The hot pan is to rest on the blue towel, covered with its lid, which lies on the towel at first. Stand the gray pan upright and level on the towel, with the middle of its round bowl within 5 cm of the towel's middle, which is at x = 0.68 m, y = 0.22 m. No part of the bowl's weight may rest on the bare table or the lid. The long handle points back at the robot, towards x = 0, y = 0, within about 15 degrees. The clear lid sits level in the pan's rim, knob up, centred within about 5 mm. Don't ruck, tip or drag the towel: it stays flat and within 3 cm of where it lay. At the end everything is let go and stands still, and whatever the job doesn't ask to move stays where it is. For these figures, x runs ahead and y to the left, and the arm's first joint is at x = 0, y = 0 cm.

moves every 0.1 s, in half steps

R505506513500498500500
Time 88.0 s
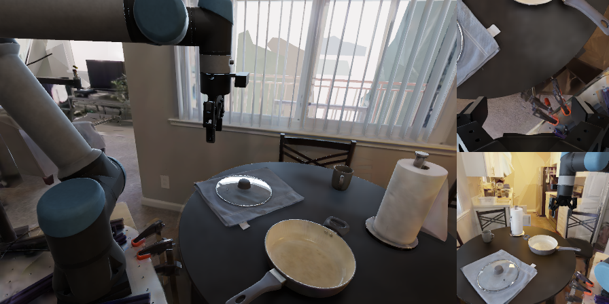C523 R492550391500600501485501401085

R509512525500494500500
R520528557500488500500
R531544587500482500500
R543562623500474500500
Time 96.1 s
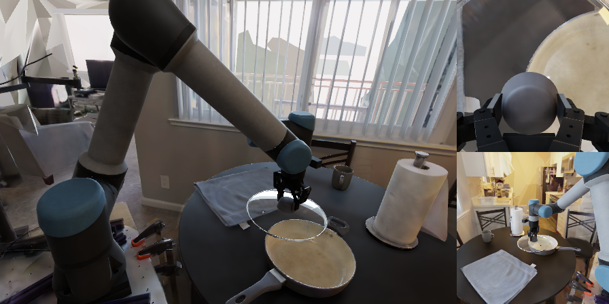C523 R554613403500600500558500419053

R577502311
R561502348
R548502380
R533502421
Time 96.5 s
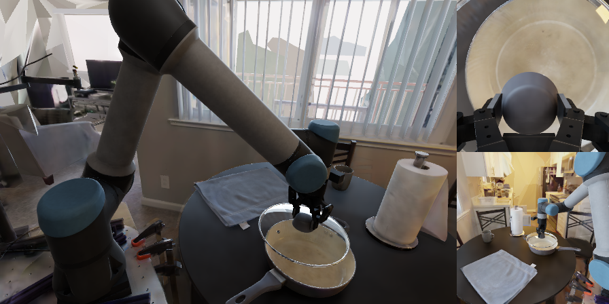C523 R561614384500600500558500419053

R523500453
R516500474
R511498486
R510498493
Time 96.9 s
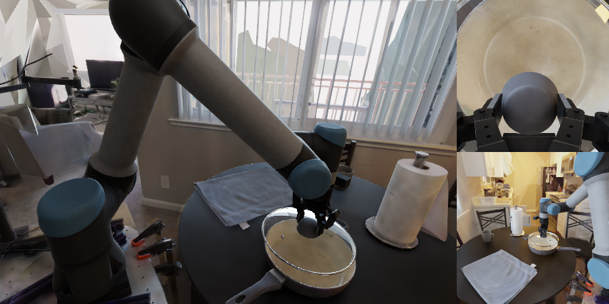C523 R563614380500600500558500419053

R507498496
R507498498
R504500498
hold
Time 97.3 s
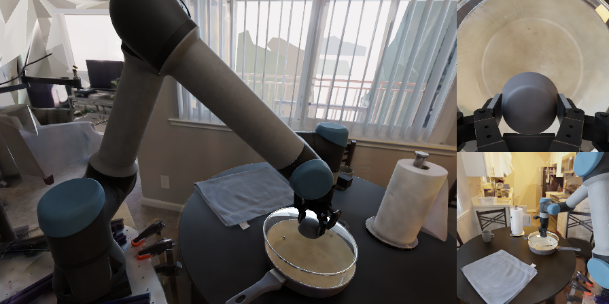C523 R564614379500600500558500419053

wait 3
R504508498
R508518497
R510532495
R513546495
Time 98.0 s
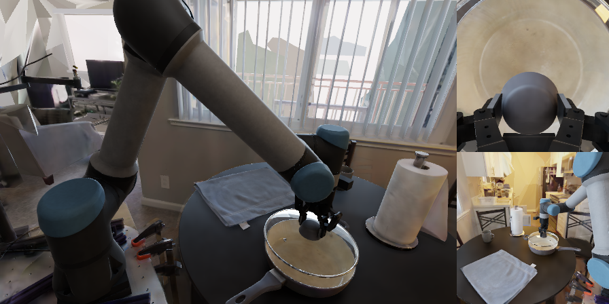C523 R564616379500600500558500419053

R508546497
R506544497
R503538500
R500534500
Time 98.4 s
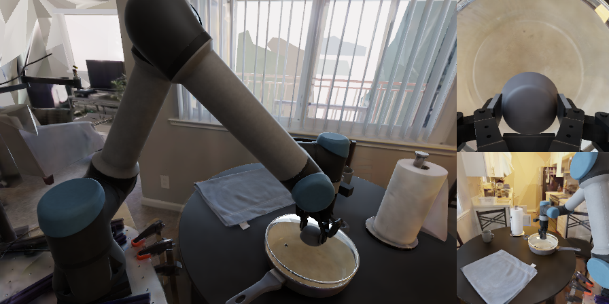C523 R566621379500600500558500419053

R497528500
R496522499
R494516500
R494510500
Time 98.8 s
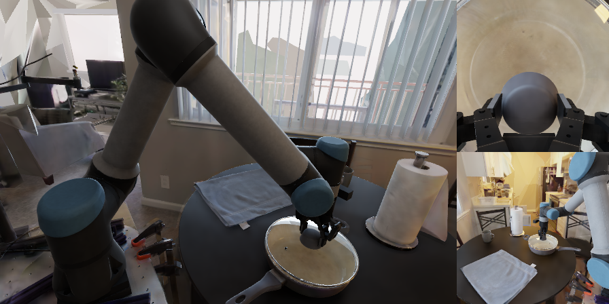C523 R566623379501600500558500419053

R494506500
R494504500
R494504500
R494504500
R496504499
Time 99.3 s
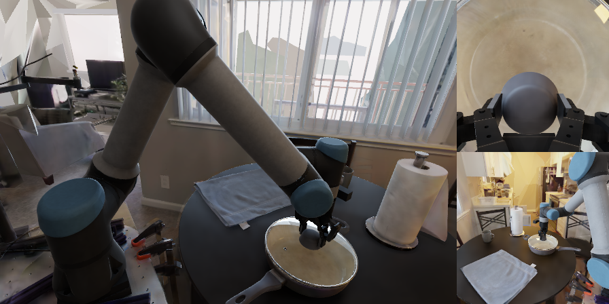C523 R566624379500600500558500419053

R497502500
hold
R497500500500500500524
R499500499500500500524
R500500500500500500524
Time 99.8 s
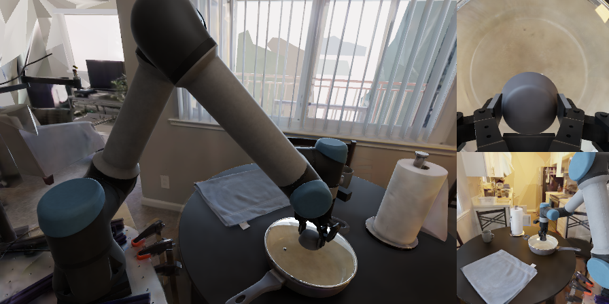C523 R565624379500600500558500419053

R500498500500500500524
R503486500500500500524
R503474500500500500510
R483458486501500499500
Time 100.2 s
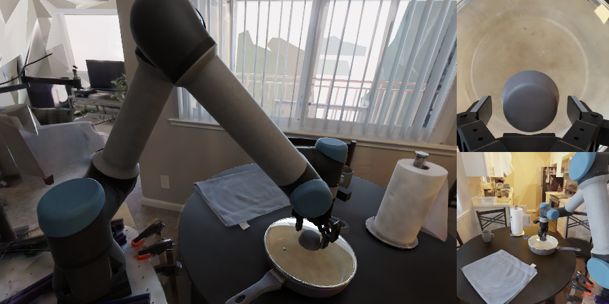C523 R565624379500600500558500419076

R464442471503500494500
R426456444514500480500
R393472424525500465500
R372496409535500451500
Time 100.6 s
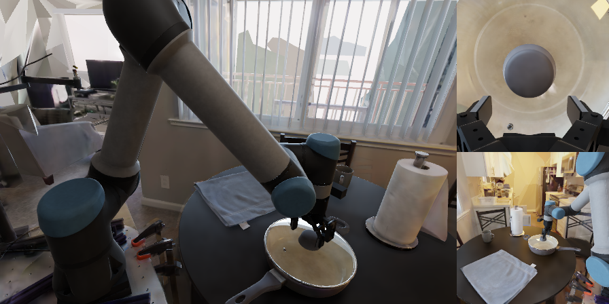C523 R557618373506600505558501419076

R357514401542500438500
R362522405538500442500
R370524413533500448500
R396518432523500464500
